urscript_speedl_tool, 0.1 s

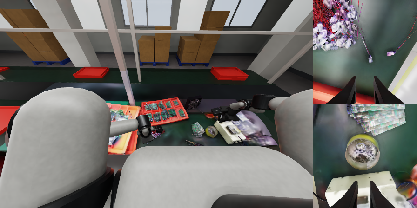R 432 496 327, -10 100 0, -3 0 100, 14. L -59 602 246, 2 100 3, 33 2 -94, 20. Base. Camera 669, 1 72 70, 100 -1 0

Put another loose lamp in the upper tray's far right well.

speedl(in_tool([0.000, 0.000, 0.000, 0.00, 0.00, 0.00]), a=5) # right
rq_move(214) # right
speedl(in_tool([-0.021, 0.051, 0.087, -0.15, -0.09, -0.03]), a=5) # left
rq_move(195) # left
set_base([0.000, 0.000, 0.00])
